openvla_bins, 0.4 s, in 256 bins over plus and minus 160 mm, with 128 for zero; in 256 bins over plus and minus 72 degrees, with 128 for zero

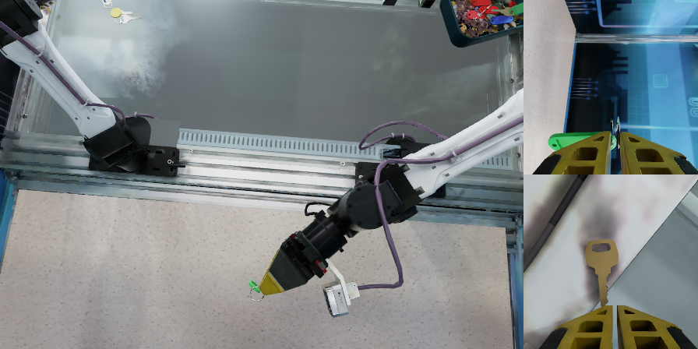R -530 -421 824, -18 -4 98, 83 -54 13, 0. L 7 165 498, -77 63 -10, -3 -18 -98, 5. Camera 752, 0 -20 -98

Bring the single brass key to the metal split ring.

125 126 132 128 128 128 0 128 128 128 128 128 128 0
